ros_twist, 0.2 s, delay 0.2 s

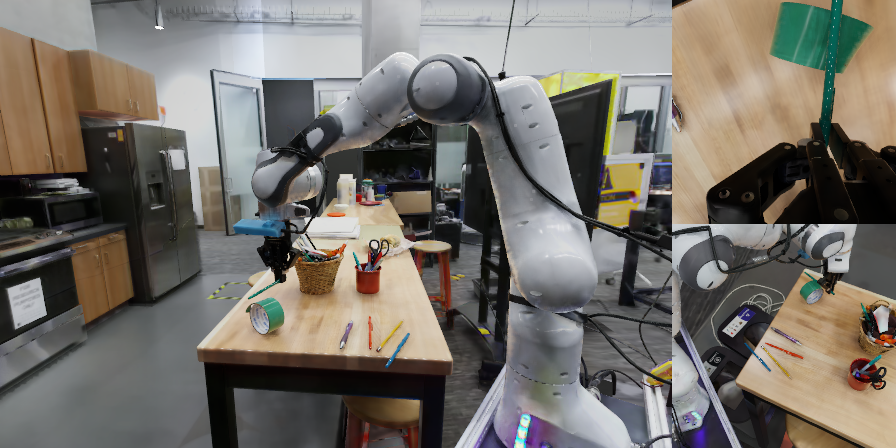R 610 56 119, -1 -1 -100, 98 21 -2, 10. Camera -63 636 440, 62 -76 -19, -78 -63 -1

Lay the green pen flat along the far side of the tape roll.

twist: {linear: {x: 0.038, y: -0.003, z: -0.003}, angular: {x: -0.01, y: 0.00, z: -0.18}}
gripper: {position: 0.000}
